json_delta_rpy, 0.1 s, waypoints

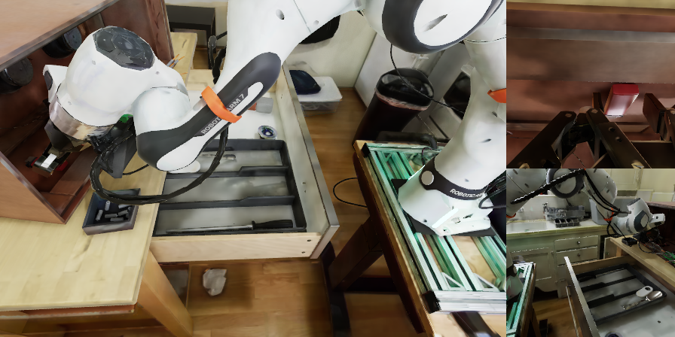R 890 41 24, 69 -5 -72, 6 100 0, 46. Camera 494 381 414, -3 -67 -74, -100 -2 6

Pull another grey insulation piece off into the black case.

{"arm": {"position": {"x": -35.4, "y": 1.1, "z": 29.9}, "rotation": {"roll": 0.1, "pitch": 0.0, "yaw": -0.3}}}
